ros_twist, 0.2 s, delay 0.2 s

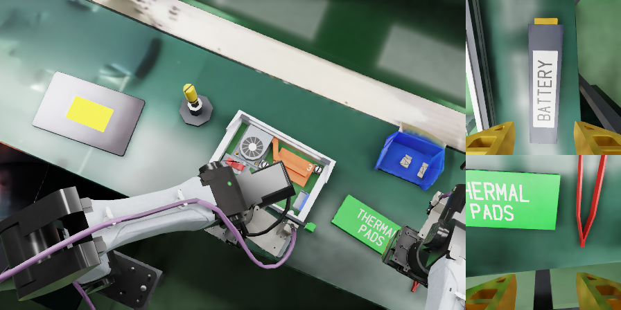R 218 -257 103, 0 0 -100, -10 -99 0, 39. L 177 25 55, 1 -17 -99, -99 12 -3, 39. Camera 57 -7 1064, 22 9 -97, 39 -92 0

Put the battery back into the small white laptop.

right_twist: {linear: {x: 0.000, y: 0.000, z: 0.000}, angular: {x: 0.00, y: 0.00, z: 0.00}}
right_gripper: {position: 0.040}
left_twist: {linear: {x: 0.000, y: 0.000, z: -0.002}, angular: {x: 0.01, y: -0.01, z: 0.00}}
left_gripper: {position: 0.040}
